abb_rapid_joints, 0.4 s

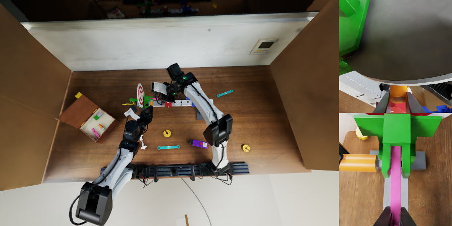R joints 28 123 121 -65 -35 -53, 391 71 213, 0 65 -76, 100 0 0, 8. L joints -17 61 20 31 7 -63, 333 125 209, 90 -39 -19, -1 -45 89, 13. Camera 40 22 909, 35 0 -94, -3 -100 -1
T_ROB_R: MoveAbsJ [28.3,123.2,120.7,-65.2,-34.7,-52.9], vmax, fine, tool0;
T_ROB_R: g_MoveTo 7.5;
T_ROB_L: MoveAbsJ [-17.4,61.4,19.9,31.1,6.6,-63.0], vmax, fine, tool0;
T_ROB_L: g_MoveTo 12.9;

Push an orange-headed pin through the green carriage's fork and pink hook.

T_ROB_R: MoveAbsJ [28.1,123.6,121.4,-65.8,-34.5,-52.9], vmax, fine, tool0;
T_ROB_R: g_MoveTo 0.0;
T_ROB_L: MoveAbsJ [-16.6,64.9,20.8,33.6,7.2,-62.8], vmax, fine, tool0;
T_ROB_L: g_MoveTo 0.0;
